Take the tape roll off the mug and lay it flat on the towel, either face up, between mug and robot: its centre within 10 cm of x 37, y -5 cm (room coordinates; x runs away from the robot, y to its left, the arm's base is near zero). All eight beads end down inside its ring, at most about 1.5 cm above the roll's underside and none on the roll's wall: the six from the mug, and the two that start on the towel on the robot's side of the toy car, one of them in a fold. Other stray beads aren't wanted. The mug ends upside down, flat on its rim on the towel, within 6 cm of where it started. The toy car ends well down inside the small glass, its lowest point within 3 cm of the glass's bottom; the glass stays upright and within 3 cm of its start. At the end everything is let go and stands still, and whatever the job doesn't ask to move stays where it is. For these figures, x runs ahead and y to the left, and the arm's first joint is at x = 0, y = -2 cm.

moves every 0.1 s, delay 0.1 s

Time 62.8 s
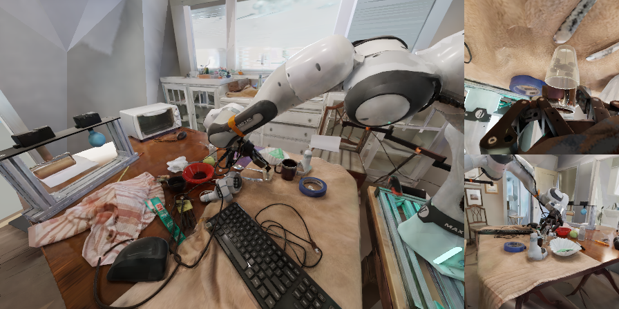C531 R544604399575565491500513599044e578507339

R510484510505503502484
R513487509504502501493
R514492507504501501500
R511496504503501500500
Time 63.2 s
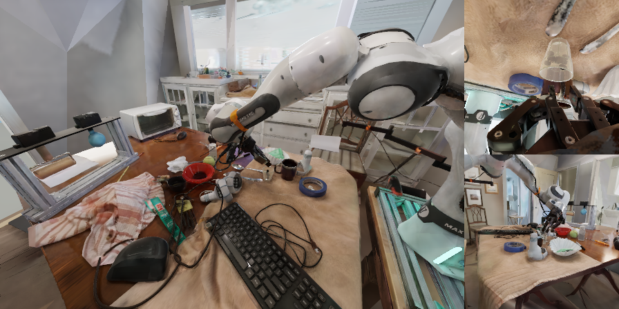C531 R546601401573568491503510599026e579504339

R511498504
R510498504503500499500
R509497505503500499500
R509496504503499499500
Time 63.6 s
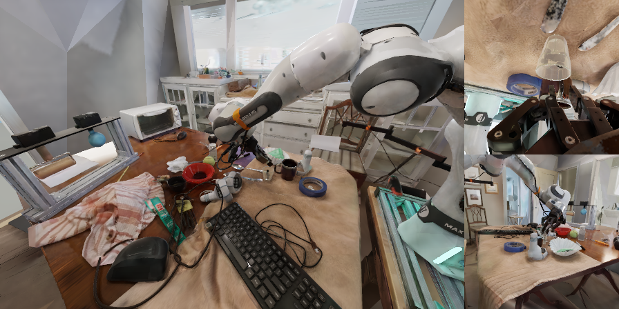C531 R548601402573568491504509600026e580503339

R507495503
R506495502
R504494502
R504495502
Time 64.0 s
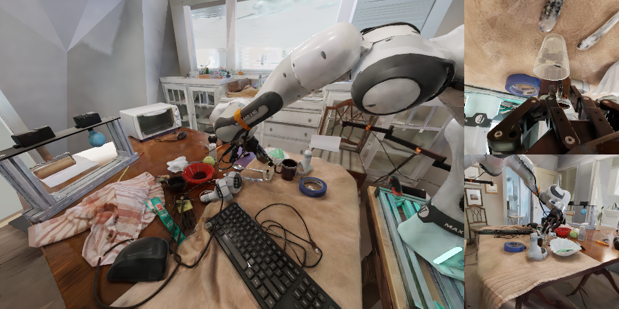C531 R549602403572568491505508600026e580502339

R504495502
R504495502
R503495501
R502497500
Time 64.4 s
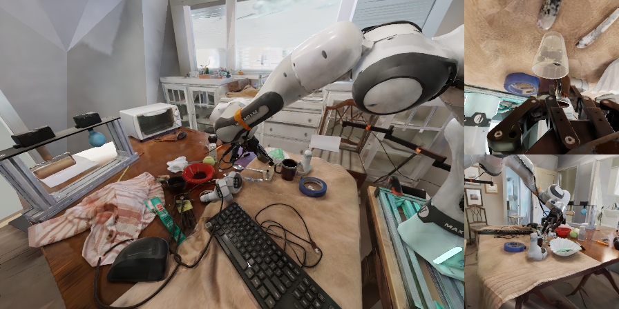C531 R549601403573568492504507600026e580502339

R501498500
hold
hold
hold
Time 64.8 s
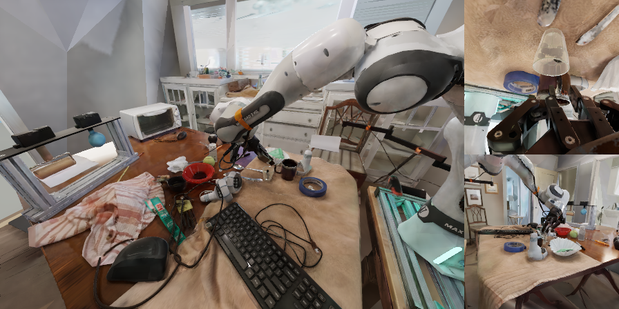C531 R549600403573568493504506600026e580501338

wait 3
R505505500
R509509500500501500500
R512512499
R510509499
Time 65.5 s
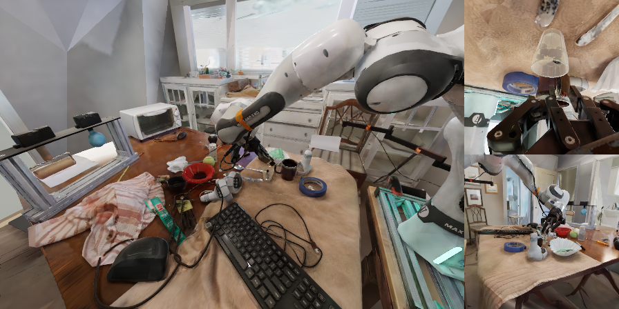C531 R550601403573568493504506600026e580501338

R509507498
R508505497
R507504497
R507504497
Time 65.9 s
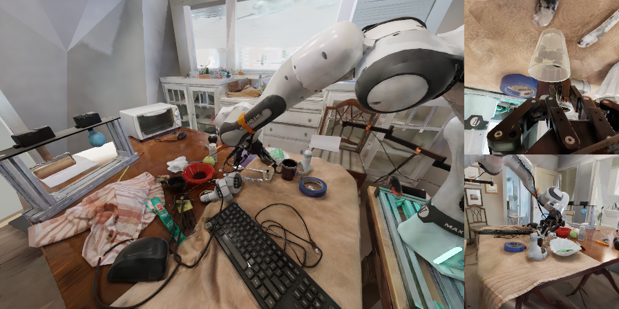C531 R553604403573567493504506600026e580501338

R507505497
R507505497
R505503498
R503501498
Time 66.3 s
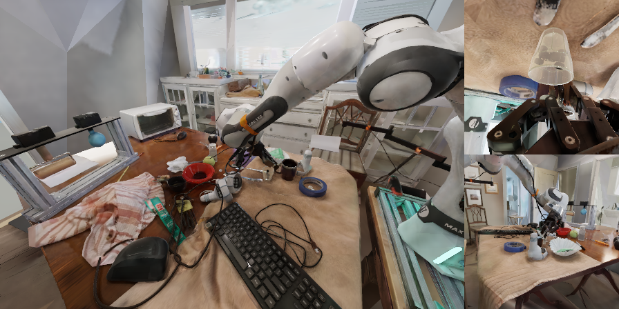C531 R556606403573568492504507600026e581500337

R501499499500501501492
R500499499500501501492
R500498499500501500494
hold
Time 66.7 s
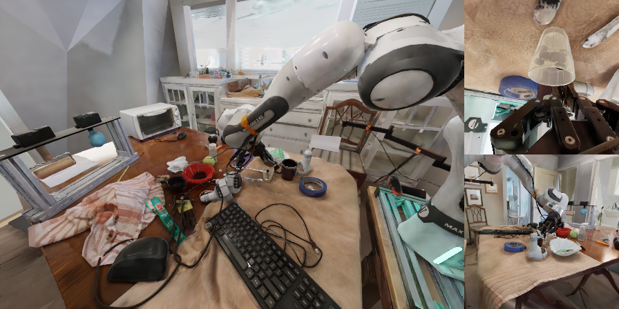C531 R556607403573568492504507600018e581499337

hold
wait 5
R500500499500500500482
R500500499500500500482
R500500499500500500485
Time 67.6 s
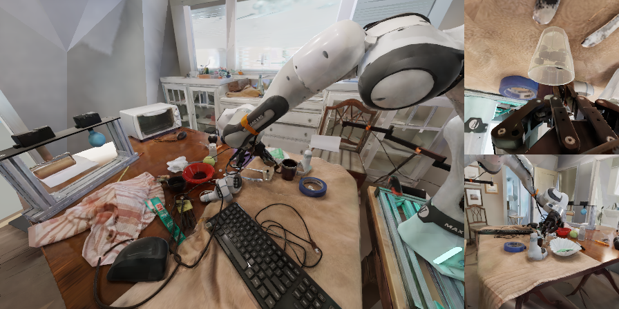C531 R556606403573568492505506600016e581499337

R500500499500500500491
R500500499500500500491
R500500499500500500491
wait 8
R500484498
R499468496
R498459489494495501491
R498455482489489501491
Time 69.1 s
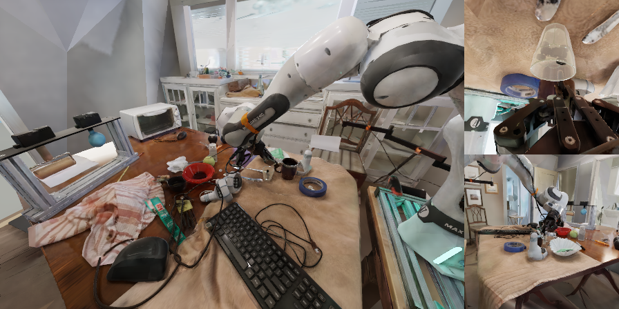C531 R556603402573568492505506600009e582497336

R501462479484484501491
R505471479482480501491
R508480479481478501491
R511485480481477501491
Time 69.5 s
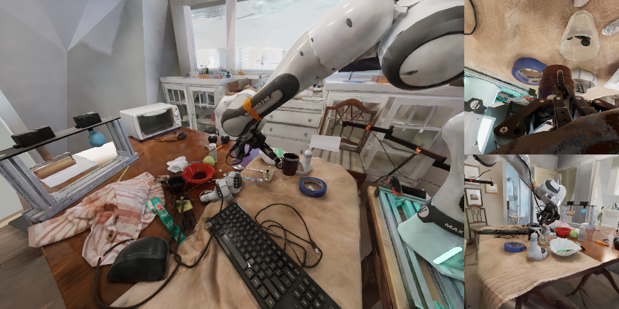C531 R554594395572569492492520598009e586490334

R512488481481476501491
R512489483482476502491
R513491484482475502491
R514491485483475503491
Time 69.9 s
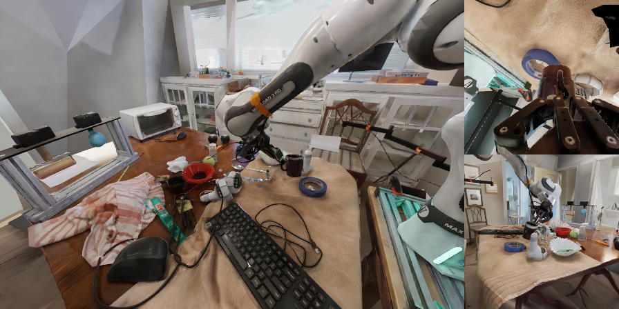C531 R557591388573568493472538588009e590484331

R515492487483475503491
R516492488483475503491
R517492489483475503491
R518492490483474503491
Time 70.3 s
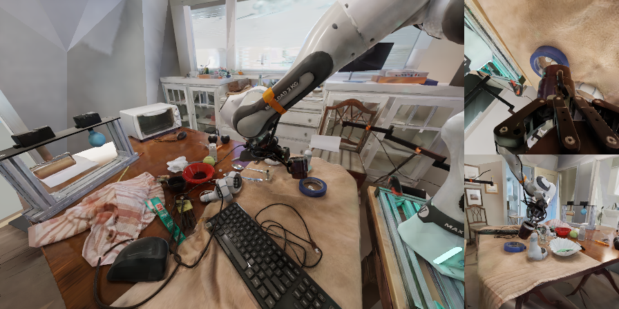C531 R561590382572569497454552572009e596478330

R519492491484474502491
R519492492484474502491
R519492493484474502491
R519492494484474502491
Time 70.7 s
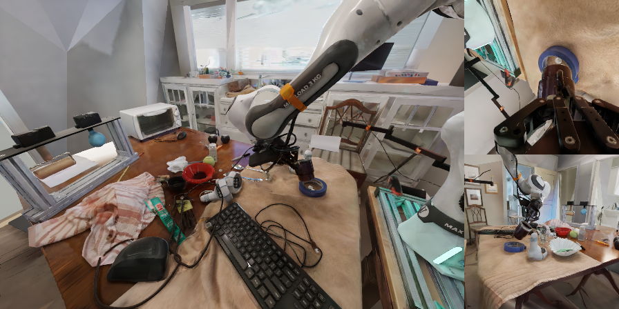C531 R566589378572569501441561552009e601472329

R519492495485474502491
R519492495485474502491
R519492496485474502491
R519492497485473502491
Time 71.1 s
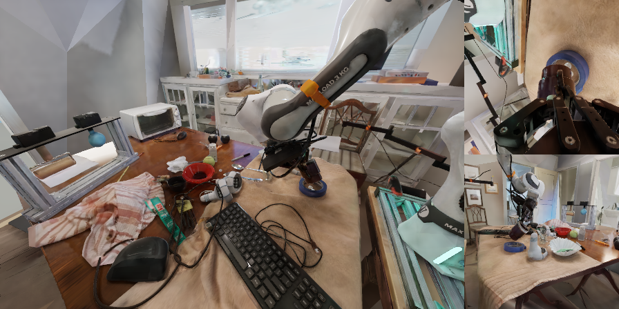C531 R573589374571570506430568523009e610467328

R519492499486473502491
R519492500486473501491
R518492502486474501491
R517493503486474501491
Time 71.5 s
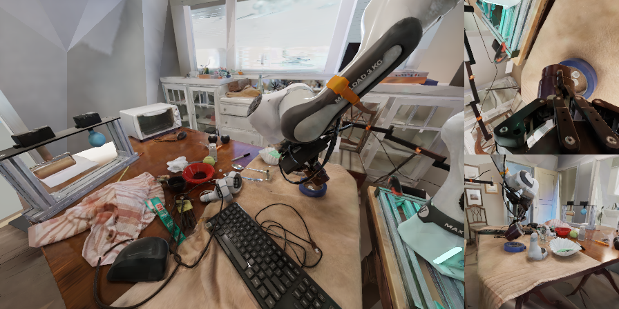C531 R579588371569572511428570498009e617463328

R516493505486474501491
R516493506486473500491
R515492507486473500491
R514492508486473500491
